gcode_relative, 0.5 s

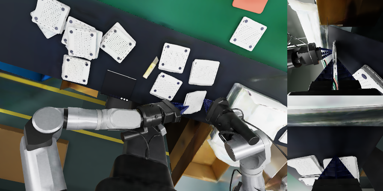R 243 -210 13, 0 14 -99, -100 -3 -1, 0. L 205 -124 52, 16 -85 -50, -9 49 -87, 11. Camera 544 185 767, -43 -15 -89, 32 -95 0

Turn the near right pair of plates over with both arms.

T1 G91 G1 X-0.6 Y0.8 Z0.2 A0.2 B0.0 C0.1 S0.0
T2 G91 G1 X2.0 Y-6.2 Z-4.6 A8.0 B1.4 C0.2 S40.4
